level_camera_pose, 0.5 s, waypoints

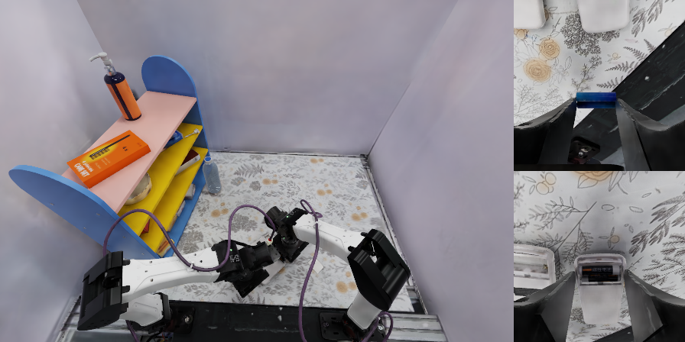R 111 829 286, 13 99 11, 68 -1 -73, 51. L -33 777 178, 22 97 13, 59 -2 -81, 43. Camera 859, 1 77 64, 100 -1 0
R528707322513599511568499427051 L492694295522597513559498419043

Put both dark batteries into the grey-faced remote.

R528704323498600504569504428050 L492694295522597514559498419036
